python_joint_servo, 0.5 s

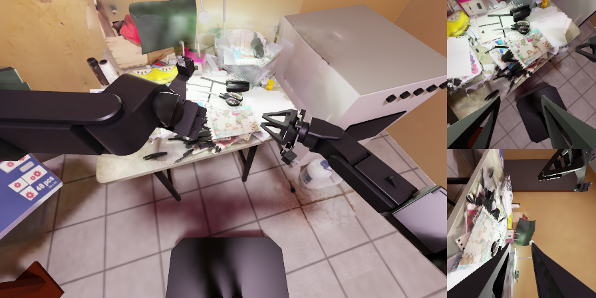R joints -15 34 35 -90 55 -3 -36, 542 -101 164, 43 90 -5, 2 5 100, 35. L joints 67 -38 -92 130 66 69 -59, 496 105 224, 46 -20 -87, -40 -91 -1, 69. Torso joints 20. Base. Camera 218 24 564, 50 -1 -86, -1 -100 1
right.servo_j([-0.268, 0.601, 0.609, -1.572, 0.954, -0.050, -0.633])
right.gripper.move(0.035)
left.servo_j([1.166, -0.657, -1.609, 2.262, 1.150, 1.198, -1.035])
left.gripper.move(0.069)
torso.move(0.020)
base.move(0.000, 0.000, 0.000)

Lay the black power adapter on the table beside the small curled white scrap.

base.move(0.026, 0.000, -0.017)
